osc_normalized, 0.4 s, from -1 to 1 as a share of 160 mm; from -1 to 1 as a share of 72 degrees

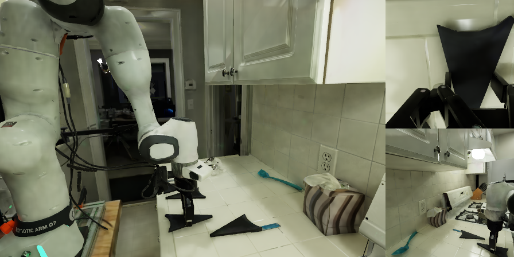R 381 31 19, 0 0 -100, 7 100 0, 55. Camera 282 -526 462, 22 95 -23, 97 -24 -4

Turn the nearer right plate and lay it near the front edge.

[-0.004, -0.001, -0.026, 0.000, 0.000, 0.000, 0.55]
